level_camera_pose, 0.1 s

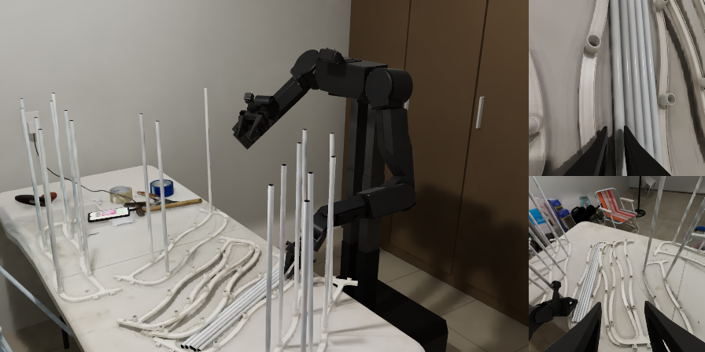R -64 509 1793, -38 45 -81, -89 4 45, 42. L 72 896 1545, -55 78 -31, -78 -34 52, 16. Camera 921, 0 34 94, 100 0 0
R484627698462545419411504545042 L518724636445578469422466552016

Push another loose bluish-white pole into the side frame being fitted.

L519727639447579471421465550016
